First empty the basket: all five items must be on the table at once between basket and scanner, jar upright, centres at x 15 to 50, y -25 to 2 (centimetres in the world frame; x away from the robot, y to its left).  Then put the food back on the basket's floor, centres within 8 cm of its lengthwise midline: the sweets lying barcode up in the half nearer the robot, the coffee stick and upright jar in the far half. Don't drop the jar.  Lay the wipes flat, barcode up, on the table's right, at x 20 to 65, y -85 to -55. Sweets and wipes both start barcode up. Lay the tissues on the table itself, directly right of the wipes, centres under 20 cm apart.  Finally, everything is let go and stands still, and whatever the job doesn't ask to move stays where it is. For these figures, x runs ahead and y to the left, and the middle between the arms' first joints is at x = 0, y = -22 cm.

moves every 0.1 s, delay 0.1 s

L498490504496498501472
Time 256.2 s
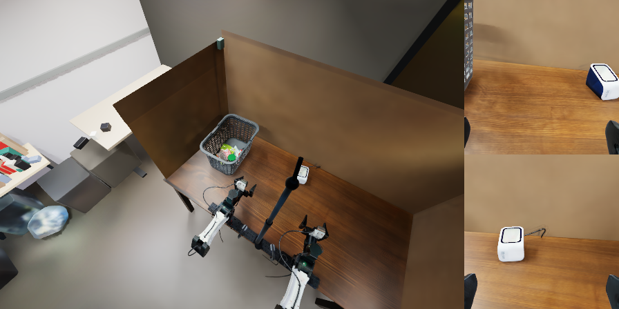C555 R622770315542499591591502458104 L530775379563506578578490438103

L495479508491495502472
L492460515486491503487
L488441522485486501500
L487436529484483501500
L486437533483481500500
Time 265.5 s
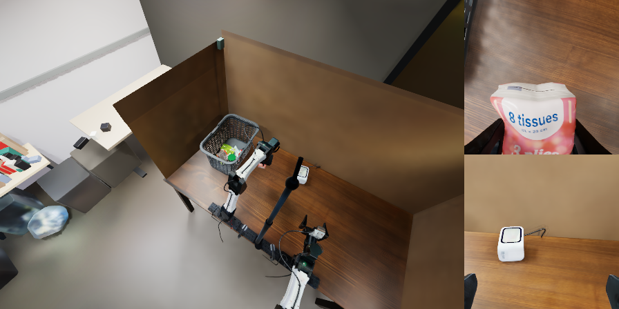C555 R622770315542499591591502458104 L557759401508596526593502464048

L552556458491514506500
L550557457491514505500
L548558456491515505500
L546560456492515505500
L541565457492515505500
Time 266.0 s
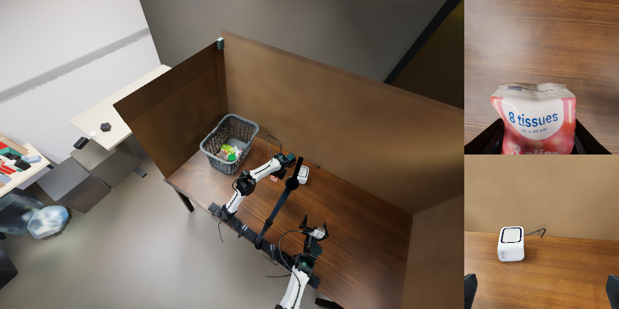C555 R622770315542499591591502458104 L580781386507599515583503445048

L537568458493516505500
L528570464493515504500
L521571469494514503500
L509560477496511503500
L501550483497508503500
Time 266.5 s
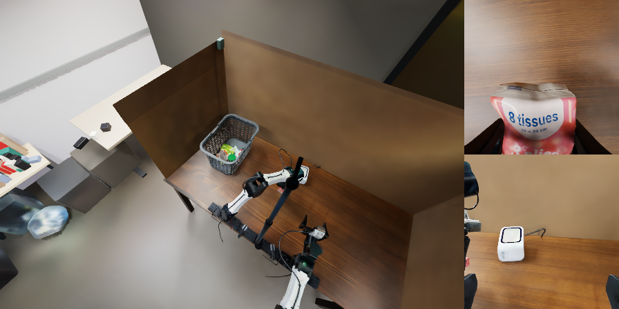C555 R622770315542499591591502458104 L594808376507599508573501431048

L497535488498505503500
L496526490499503502500
L496518490499502502500
L495513490499502502500
L496509491499502502500
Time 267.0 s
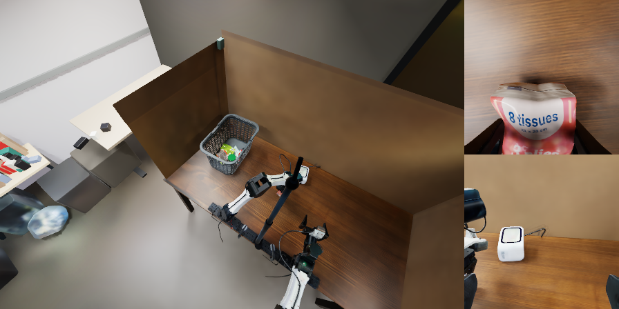C555 R622770315542499591591502458104 L594815375506599508571501430048

L496509491499502502500
L497508491499502502500
L497508491499502502500
L497507492499502502526
L498505494499501501526
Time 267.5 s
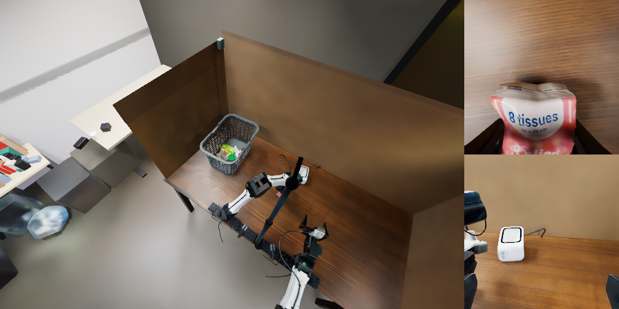C555 R622770315542499591591502458104 L593817374505600507570501429060

L499503497499501500514
hold
hold
hold
hold
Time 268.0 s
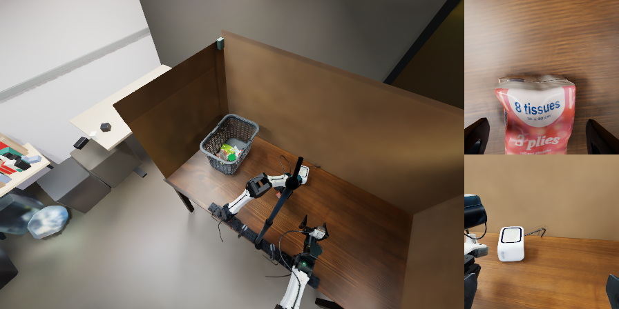C555 R622770315542499591591502458104 L593818373505600506570501428073

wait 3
L504490502501500498500
L508481504502500496500
L509464504503500495500
L509448503503500494500
L505426506503497493500
L499410508504493492500
L489404516505487490500
L478406524506482489500
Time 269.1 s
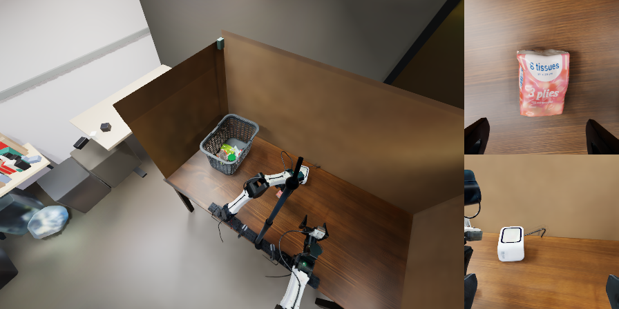C555 R622770315542499591591502458104 L590798372504600506571501430073

L464415532506477490519
L454421539507474491519
L449426543508472490510
L446428545510472489500
L442431547511472489500
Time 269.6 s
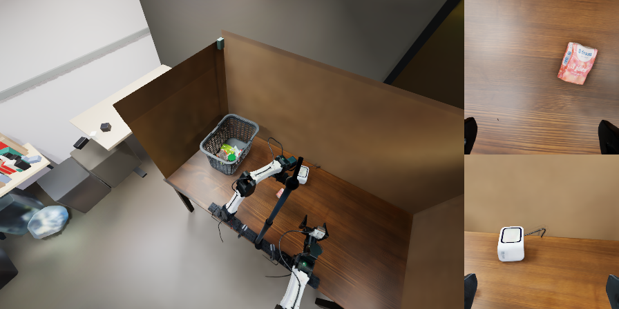C555 R622770315542499591591502458104 L572772384509599511588498453093

L439433547512472490500
L436438547513471490500
L434442546513471490500
L431446545513471491500
L429449545512471491500
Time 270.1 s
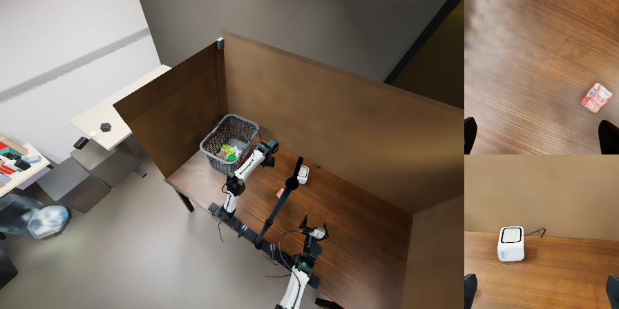C555 R622770315542499591591502458104 L547753403512596526599491487093

L427457545511471491500
L426465545510470492500
L428481543505469491500
L431494543500469490500
L439520542493469490500
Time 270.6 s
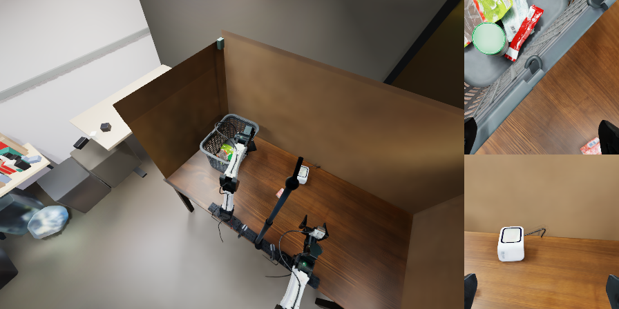C555 R622770315542499591591502458104 L516744423507592539594482527093

L446537540487470490500
L460552530483472491500
L469560522481474493500
L483562510482480497500
L490564504483484501500
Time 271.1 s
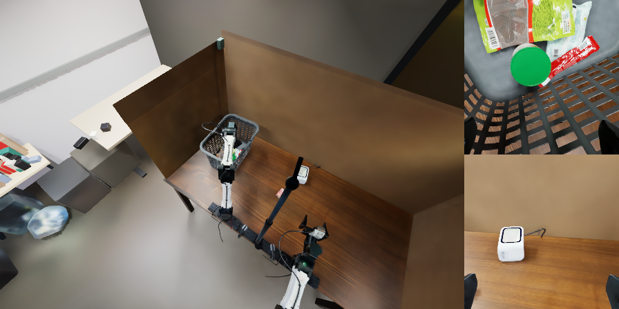C555 R622770315542499591591502458104 L500768436504599517579487560093

L495550502490489501500
L495535502496492501500
L495514501500495501500
L495501499500496501500
L495494500501496501500
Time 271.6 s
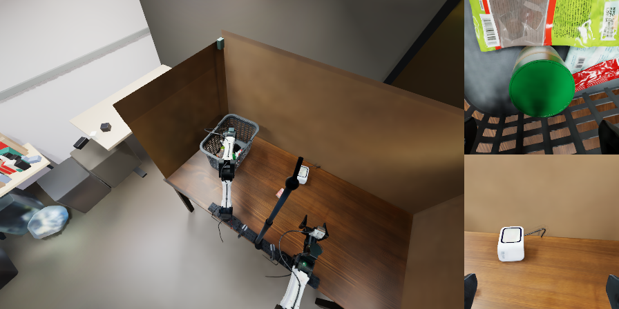C555 R622770315542499591591502458104 L500784436503600507575493566093

L495493500502496501500
L495493500502496501500
L495494500502497501500
L495494500502497501500
L495494500
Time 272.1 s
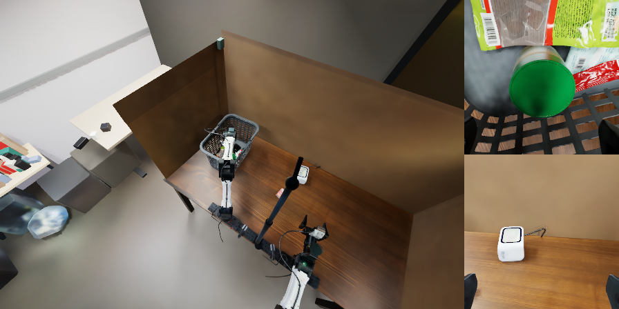C555 R622770315542499591591502458104 L500784436503600507574493567093

L496494500
L497494500
L498495500
L499497500
hold
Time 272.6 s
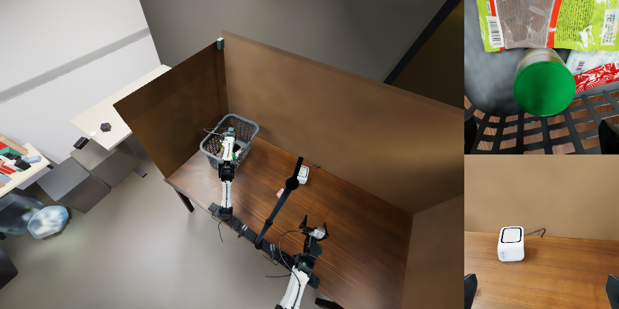C555 R622770315542499591591502458104 L499782436502600509573492568093

hold
hold
L501515501
L501530502499501500500
L501541501
L501544501497501500500
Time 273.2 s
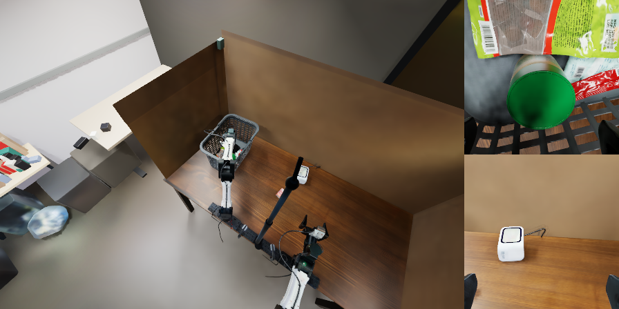C555 R622770315542499591591502458104 L499789438502599510573491568093

L501538501
L501534499497501500500
L501526499497500500500
L501522498496500500500
L501517498496500500493
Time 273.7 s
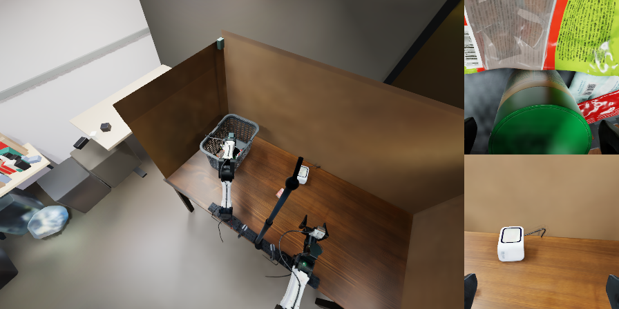C555 R622770315542499591591502458104 L499798439502599512572490568093

L501516498496500500493
L501516498496501500486
L501516498496501500486
L501515498496501500486
L501515497496501500486
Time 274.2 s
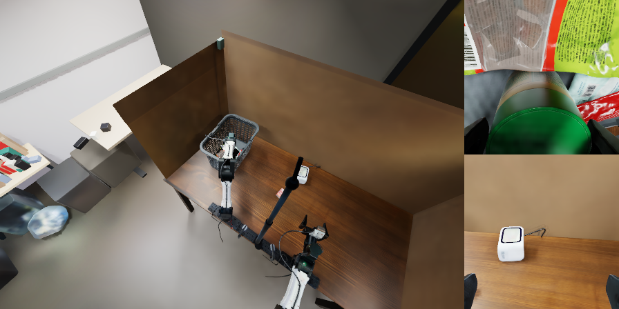C555 R622770315542499591591502458104 L499798439502599512572490568070

L501514497496501500486
L501514497496500500486
L501514497496500500493
L501514497496501500493
L501506501498501500493
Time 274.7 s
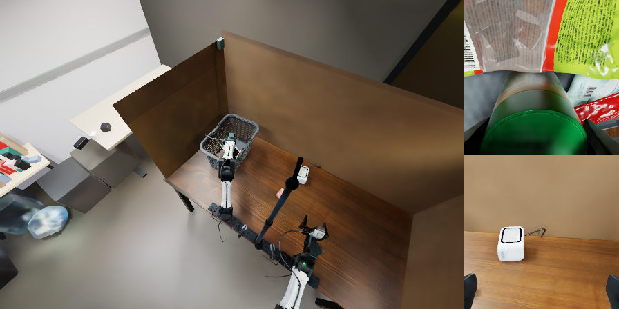C555 R622770315542499591591502458104 L499799439502599512572490568068

L501498506501500499490
L501491508502500499490
L501484509504500499490
L500478504502501499490
L499473498500501500490
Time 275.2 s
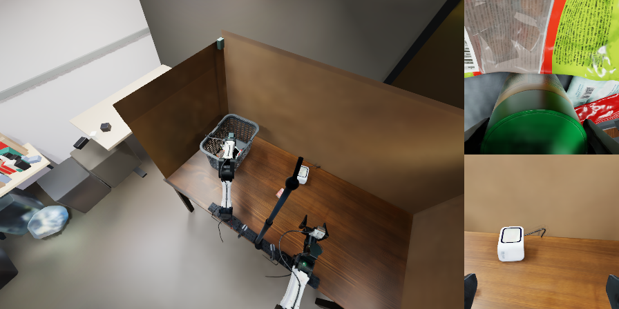C555 R622770315542499591591502458104 L499798439502599512572490568068

L498467492499501500490
L497463490500501500490
L498468496
L499472504505501499490
L500474507507501499490
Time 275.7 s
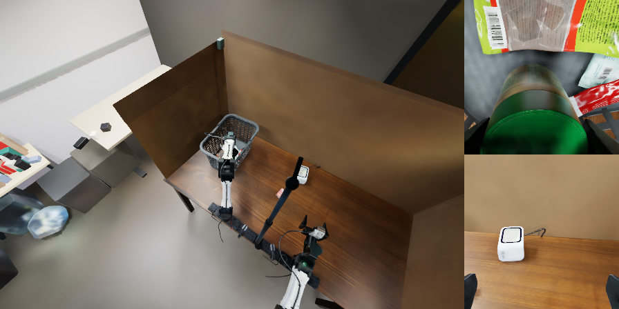C555 R622770315542499591591502458104 L498793434501600503572497569068

L500476507507501499490
L501478506506501499490
L501478505506501499490
L501480504506501499490
L501485503504501499490
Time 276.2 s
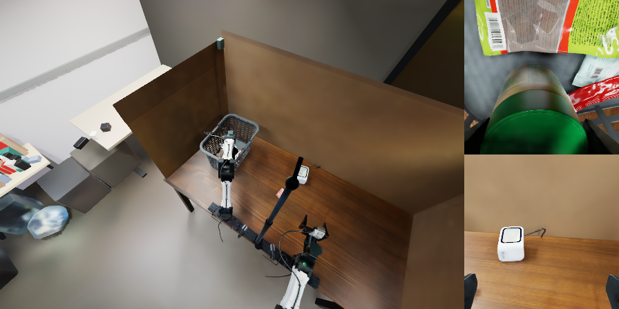C555 R622770315542499591591502458104 L498789435502600507572494569068

L501493502
hold
L501503499
L500503499
L500503499
L500503499
L500503499
L500503499
L500503499
L500503499
L500503499
L500485500503501500490
L499468501507503500490
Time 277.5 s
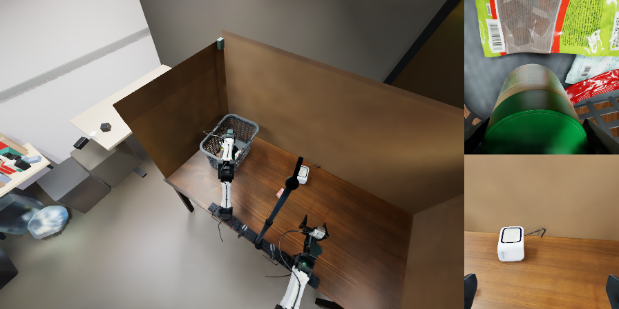C555 R622770315542499591591502458104 L498786435502600509573492568068

L499442503513505499490
L500419505520507499490
L504406503525509499490
L507404499527510500490
L515410493526512501490
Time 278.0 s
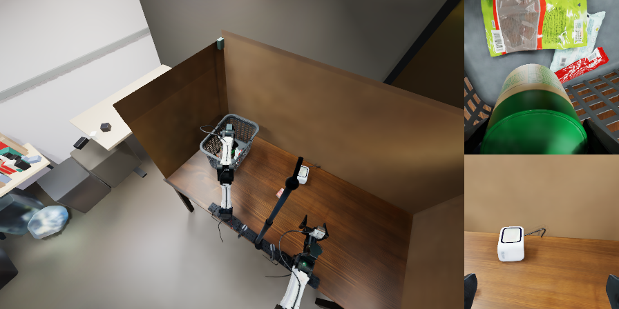C555 R622770315542499591591502458104 L497760435504596528577479560068

L522416489525513501490
L540427482522516500490
L551436475519518499490
L563459469512520499490
L569478467506520498490
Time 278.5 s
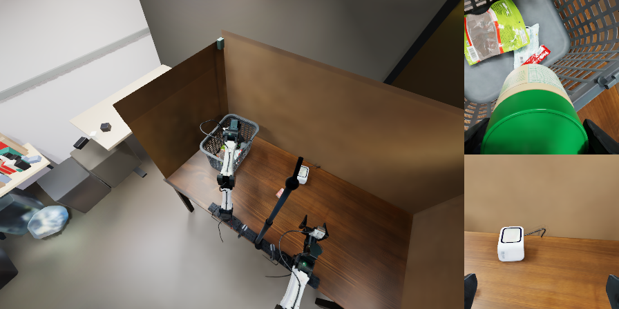C555 R622770315542499591591502458104 L512733427513585551587465535068

L569507469497520501490
L566530472490518503490
L557553478485515507490
L551565484483513509490
L545573490484511510490
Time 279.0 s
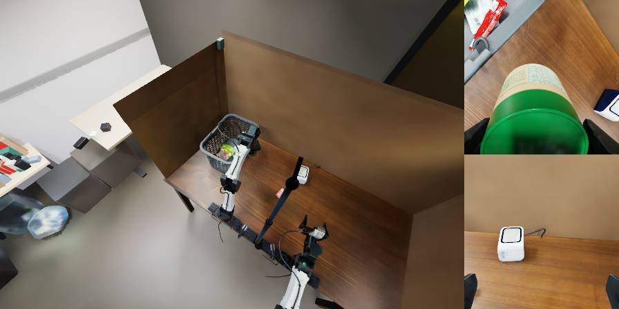C555 R622770315542499591591502458104 L538742415522591536595472513068

L543579493484510510490
L538582492485510511490
L534583491486510510490
L530584491487510509490
L526585490488511509490
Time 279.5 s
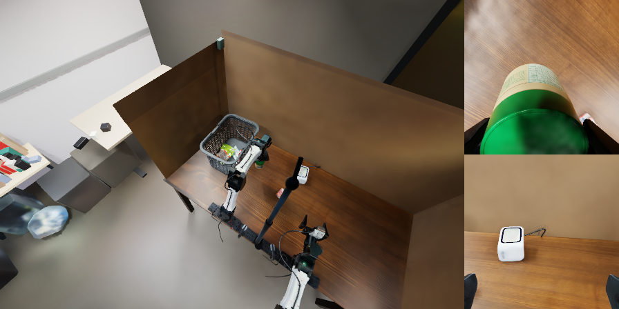C555 R622770315542499591591502458104 L552773413514598515599486504068

L521583489490511508490
L517581489491510506490
L511567490494508504490
L507555491496505503490
L505539491497503502490
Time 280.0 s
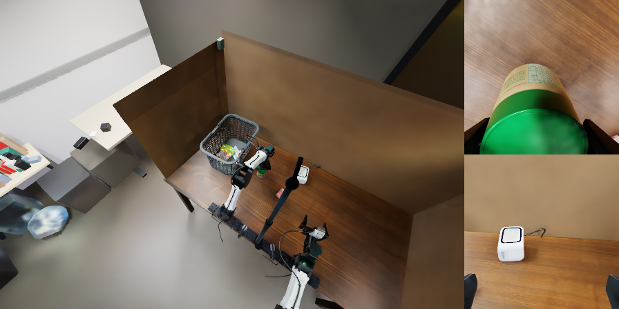C555 R622770315542499591591502458104 L557801412509599506600492495068

L504531492498502502490
L504523493498502502490
L503518493498502502490
L503514493498502502490
L503513493498502502490
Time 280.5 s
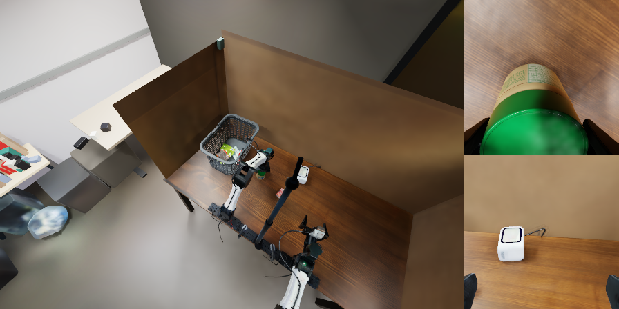C555 R622770315542499591591502458104 L558805412509599506600492495068

L503513493498502502490
L504513493498502502490
L503513493498502502526
L503513493498502501526
L501510494498501501516
hold
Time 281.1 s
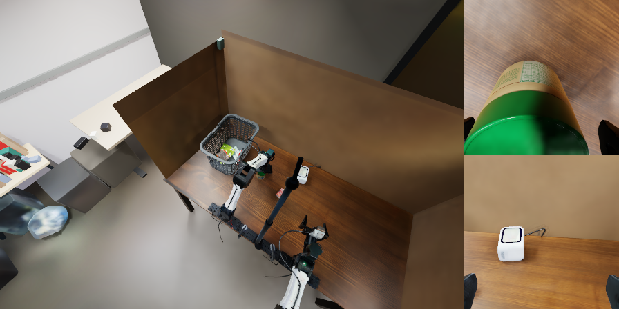C555 R622770315542499591591502458104 L559809409507600504600493493093

L499496503
L499496503
L499495503
L499496503
L499496502
L500496502
L500496502
L500496502
L500496501
L501496501
L501496501
L500496501
L501496501
L501498501
hold
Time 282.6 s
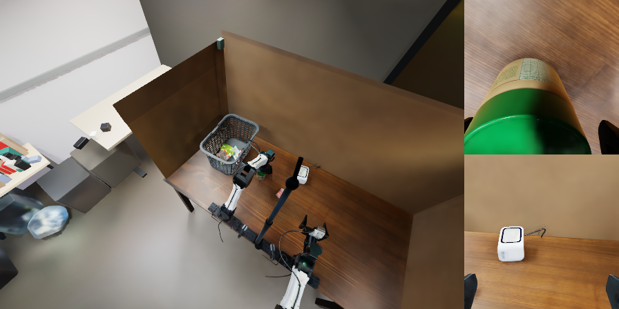C555 R622770315542499591591502458104 L559808410508600504599493493093

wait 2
L503491504501500498500
L505483507503500497500
L505468508504500497500
L504456507504500497500
L499441505504500497500
L494433503503500497500
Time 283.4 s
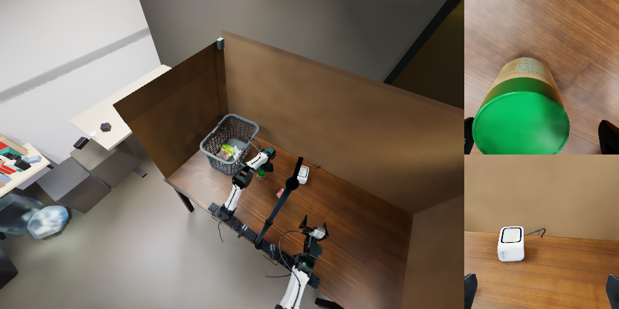C555 R622770315542499591591502458104 L559797411509599507599491493093

L487428504504500497500
L482426507506500496500
L474428509509500495460
L468430510511501494460
L460432514513502493479
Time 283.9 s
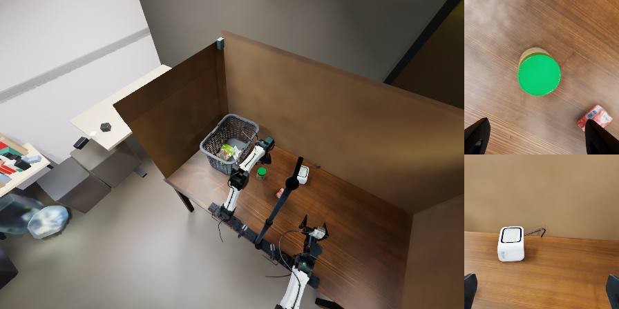C555 R622770315542499591591502458104 L551768411514598514599487494053

L457434518514502493500
L451442523515503493500
L448450526515504493500
L441469530511505494500
L438483532508506494500
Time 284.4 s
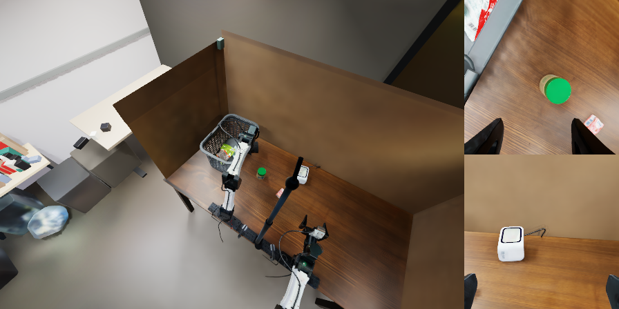C555 R622770315542499591591502458104 L528743422523591535597478494051

L440505532502508495500
L445520534499511495500
L459546531492515496500
L469566527486518496500
L485579516482520497500
